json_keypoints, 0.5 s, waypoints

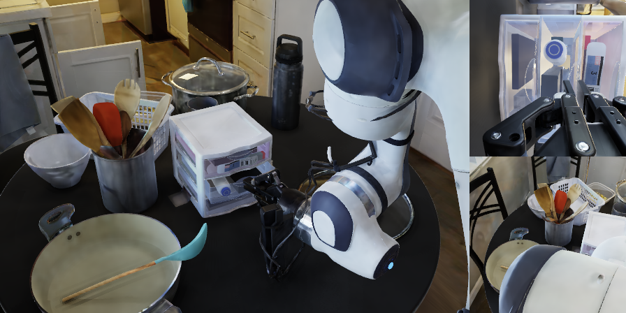R 647 -42 103, 96 27 -13, 13 4 99, 11. Camera -49 302 702, 76 -33 -56, -40 -91 0
{"arm": {"points": [532.0, -73.6, 118.3, 644.7, -42.3, 87.3, 648.6, -41.2, 118.1]}}

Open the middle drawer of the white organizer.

{"arm": {"points": [419.8, -79.9, 120.9, 532.9, -48.6, 93.7, 535.7, -47.7, 113.9]}}
